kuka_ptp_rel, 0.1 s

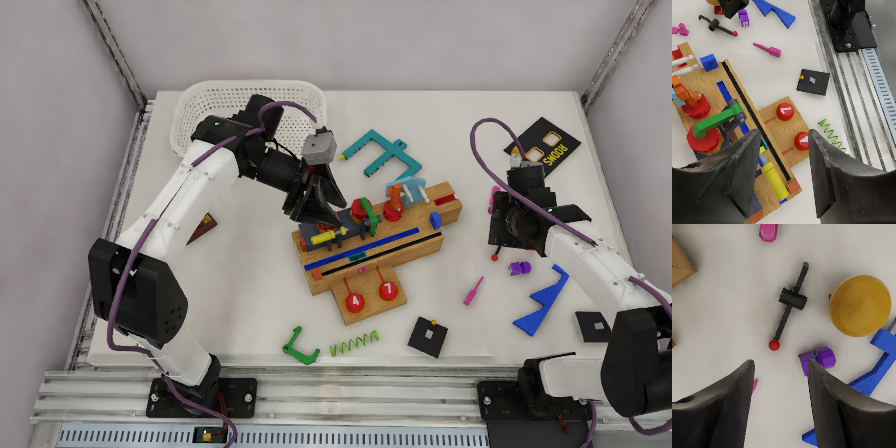R joints 9 74 48 -30 13 14, 298 -283 92, 55 -14 -82, -15 -99 6, 45. L joints -21 93 90 -66 69 59, 252 53 259, -21 -92 -33, -97 17 15, 40. Camera -182 46 958, 50 1 -86, 1 -100 -1

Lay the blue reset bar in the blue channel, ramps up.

R: PTP_REL {A1 -5.80, A2 3.45, A3 4.24, A4 -5.44, A5 -2.00, A6 -0.48}
R: GRIP(45.1)
L: GRIP(39.8)
